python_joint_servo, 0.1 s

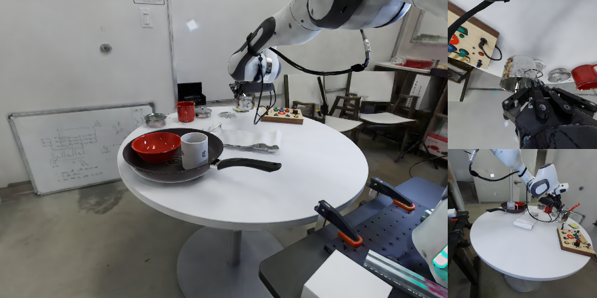R joints -8 67 -3 -63 12 167 -12, 887 -157 115, 60 -8 -80, 13 99 -1, 6. Camera -18 480 402, 75 -47 -45, -52 -85 2
arm.servo_j([-0.133, 1.173, -0.058, -1.098, 0.216, 2.922, -0.204])
arm.gripper.move(0.006)

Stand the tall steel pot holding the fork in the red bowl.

arm.servo_j([-0.009, 1.043, -0.143, -1.306, 0.234, 2.976, -0.086])
arm.gripper.move(0.000)
